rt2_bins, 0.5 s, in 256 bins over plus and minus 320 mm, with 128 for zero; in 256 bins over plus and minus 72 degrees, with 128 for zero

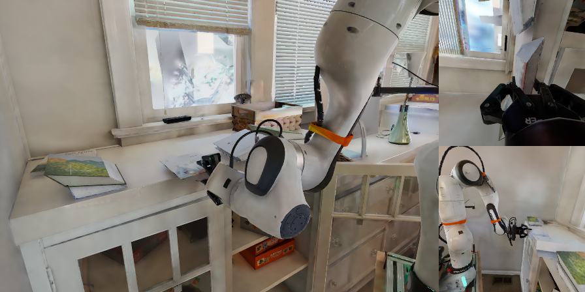R 552 31 15, 91 -41 -5, -7 -5 -100, 48. Camera 127 547 277, 55 -79 -27, -82 -57 -3

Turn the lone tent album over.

0 128 128 128 128 128 128 255
